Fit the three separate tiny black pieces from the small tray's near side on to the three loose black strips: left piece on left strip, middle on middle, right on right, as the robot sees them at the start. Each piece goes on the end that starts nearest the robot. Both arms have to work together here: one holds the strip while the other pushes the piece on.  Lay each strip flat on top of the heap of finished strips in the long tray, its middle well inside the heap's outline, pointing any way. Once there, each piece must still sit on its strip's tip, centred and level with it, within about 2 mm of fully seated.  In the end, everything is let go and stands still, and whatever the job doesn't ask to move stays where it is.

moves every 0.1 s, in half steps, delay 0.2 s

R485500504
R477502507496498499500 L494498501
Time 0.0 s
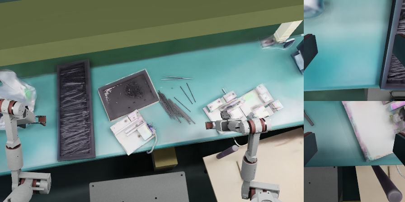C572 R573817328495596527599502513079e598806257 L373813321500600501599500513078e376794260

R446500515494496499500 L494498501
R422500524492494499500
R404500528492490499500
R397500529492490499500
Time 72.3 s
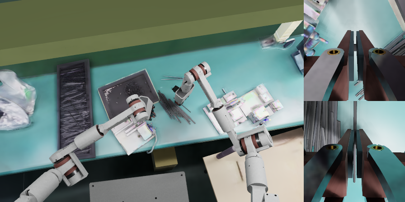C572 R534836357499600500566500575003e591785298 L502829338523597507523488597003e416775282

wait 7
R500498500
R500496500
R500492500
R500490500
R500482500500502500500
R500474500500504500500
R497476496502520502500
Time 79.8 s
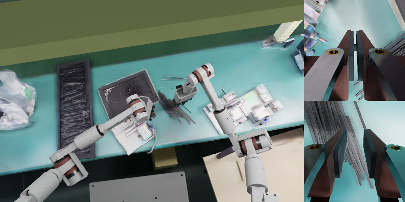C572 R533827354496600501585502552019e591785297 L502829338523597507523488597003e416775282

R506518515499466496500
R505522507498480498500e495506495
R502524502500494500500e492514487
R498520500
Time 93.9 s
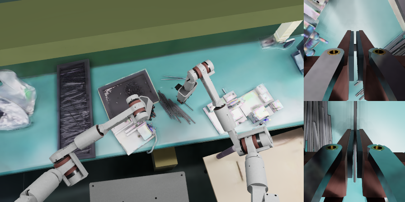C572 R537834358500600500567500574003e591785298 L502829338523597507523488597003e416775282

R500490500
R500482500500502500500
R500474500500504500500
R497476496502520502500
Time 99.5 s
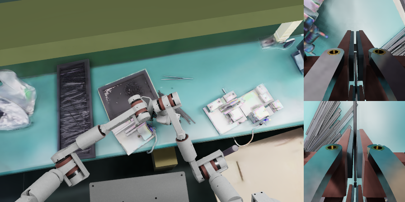C572 R523825334522597510480514403003e550798273 L504828338523597506523488597003e418774282

hold
hold
hold
R500500500500500500516
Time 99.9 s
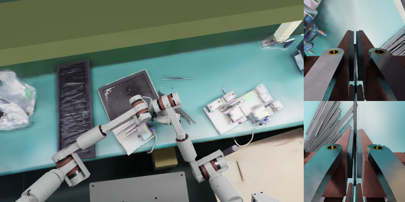C572 R523825334522597510480514403003e550798273 L504828338523597507523488597003e418774282

R500500500500500500516
R500500500500500500511
hold
hold
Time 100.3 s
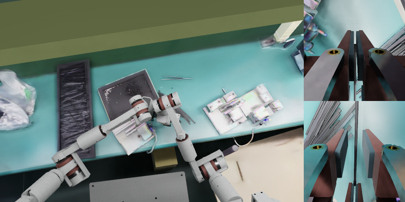C572 R523825334522597510480514403018e550797273 L504828338523597507523488597003e419774282

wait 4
R502494500
R504488501
R506476499 L494494501
R508466497 L488488502
R512462502500494502500e518490531 L475476505
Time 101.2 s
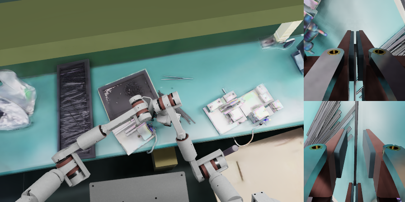C572 R524822334523597509480514403018e551797275 L504828338523597507523488597003e418774282

R513462506499488504500e526490534 L465468508
R514470514497472508500 L443468507499504504500
R510476515494458513500 L425472502499510510500
R514482520490450515500 L403482500496514518500
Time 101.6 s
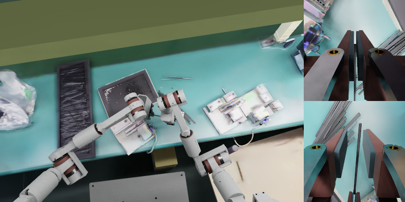C572 R525815334518598510492512401018e555795280 L497822338522597506524489596003e413773284

R513486522488444517500 L388488494493518521500
R514486520486448514500 L382490495495520522500
R514488518487452510500 L380492495497522522500
R508492515491468507500 L380498495498522516500
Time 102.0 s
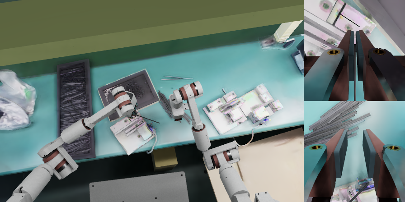C572 R527812338503600505531504405018e562793286 L474819337508600500538497592003e403771287

R507494511494482503500 L380504495499520508500e430526481
R503496504498490502500 L380508493499520504500e425538468
L382512489500520500500
L380512491500522500500
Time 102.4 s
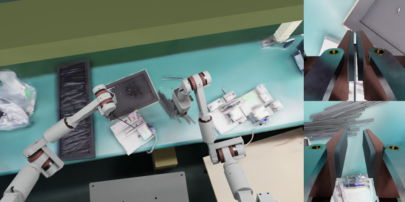C572 R529810340500600501547501412018e566791290 L450819336500600499554501584003e387773285

L378512490500522500500
L378512492500520500500e413514459
L376512492500520502500e417512455
L390514490500518500500
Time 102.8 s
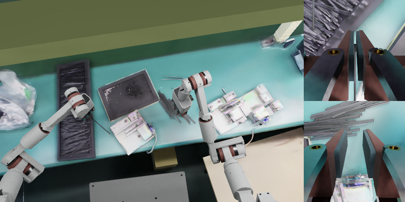C572 R529810340500600501547501412018e566791290 L425821334500600499568501574003e368776279

L398516491500516500500
L428524493500512502500
L458530497500506502500
L484532498
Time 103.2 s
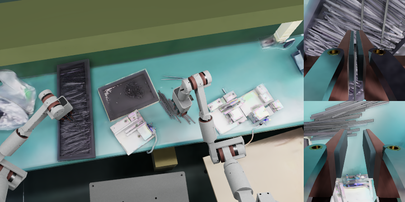C572 R529810340500600501547501412018e566791290 L403825332499600499576501565003e354777271

L494532497
L498526498
L496518498
L498510498
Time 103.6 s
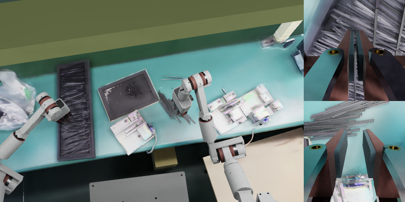C572 R529810340500600501547501412018e566791290 L403831332500600499577501564003e351778268

L498506500e505510493
hold
hold
hold
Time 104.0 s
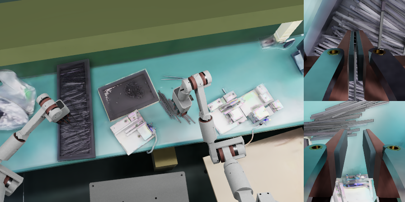C572 R529810340500600501547501412018e566791290 L402833332499600499577501564003e351779267

hold
L500500500500500500508
L500500500500500500508
L500500500500500500506
hold
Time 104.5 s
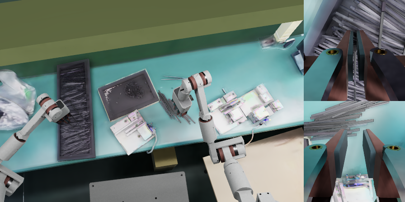C572 R529810340500600501547501412018e566791290 L402833332499600499577501564008e352779267

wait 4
L500494500
L500488500
L500472498
L502458498
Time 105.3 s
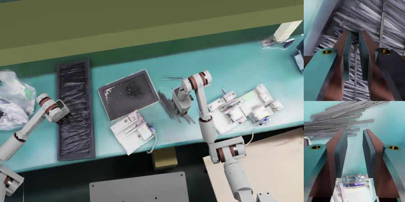C572 R529810340500600501547501412018e566791290 L401832331499600499577502564009e352779268

L509440493500500500538
L516426486500500500538
L518438486502500498527
L514454488502500498509
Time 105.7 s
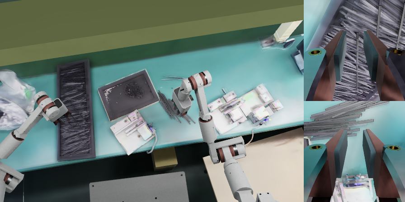C572 R529810340500600501547501412018e566791290 L403820329499600498577502564038e352777270

L507476495
L504494501e510504501
Le508506499
hold
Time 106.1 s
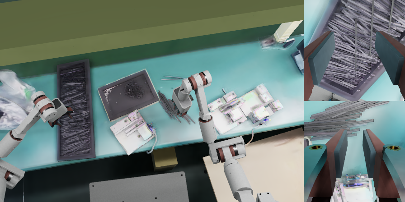C572 R529810340500600501547501412018e566791290 L405814328500600499577501564046e353775272

hold
hold
hold
hold
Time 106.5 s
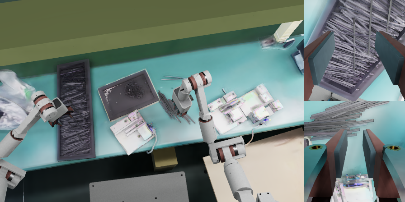C572 R529810340500600501547501412018e566791290 L405814328500600499577501564046e354776272

hold
hold
hold
hold
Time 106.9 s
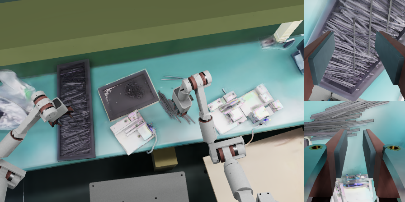C572 R529810340500600501547501412018e566791290 L405814328500600499577501564046e354776272

hold
hold
hold
hold
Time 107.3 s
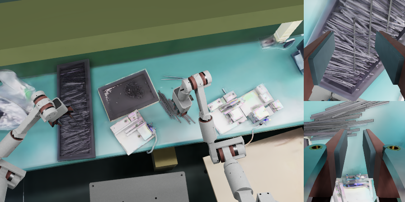C572 R529810340500600501547501412018e566791290 L405814328500600499577501564046e354776272

done
